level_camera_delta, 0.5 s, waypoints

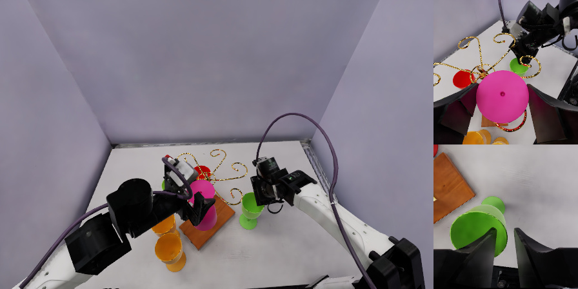R 169 671 362, -11 87 48, 97 0 23, 27. L -38 460 275, 73 20 66, 67 1 -74, 74. Camera 831, 0 72 69, 100 0 0

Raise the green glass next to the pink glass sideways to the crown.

R500508500501501501473 L478504470499503502488
